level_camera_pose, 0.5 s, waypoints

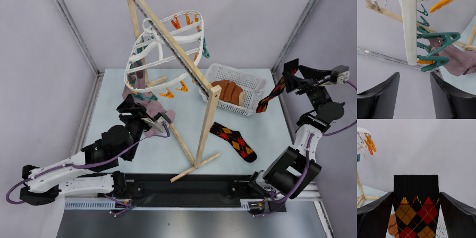R 420 538 525, -39 -37 84, 90 2 43, 72. L -156 545 396, 21 -3 98, 40 91 -6, 48. Camera 967, -1 86 51, 100 2 0
R605635381461463584590502543072 L461636349521497598540591494048

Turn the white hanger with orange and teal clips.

R605635381461463584590502543031 L463635360521497598541591495047
